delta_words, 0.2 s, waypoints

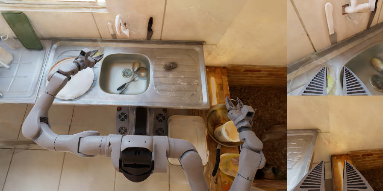R 567 940 312, 15 47 87, 99 0 -17, 53. L -317 970 671, 37 54 76, 84 15 -52, 43. Camera 1402, 0 94 34, 100 0 0

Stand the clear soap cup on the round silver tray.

R right 0 tipaway 0 open 2 L right 4 down 14 away 4 tipaway 0 close 2
